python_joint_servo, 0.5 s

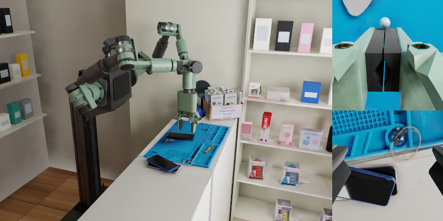R joints 31 63 -28 -63 127 85 -35, 532 -267 170, 1 -1 -100, 98 -20 1, 60. L joints -59 95 -127 100 11 45 -76, 440 149 50, -1 0 -100, 36 -93 0, 1. Camera 937 -1676 804, -32 88 -34, 94 34 0
right.servo_j([0.549, 1.094, -0.481, -1.102, 2.216, 1.483, -0.608])
right.gripper.move(0.060)
left.servo_j([-1.035, 1.650, -2.222, 1.745, 0.184, 0.781, -1.331])
left.gripper.move(0.001)

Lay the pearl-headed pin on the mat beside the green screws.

right.gripper.move(0.062)
left.servo_j([-0.875, 1.695, -2.056, 1.404, 0.078, 0.944, -1.678])
left.gripper.move(0.000)
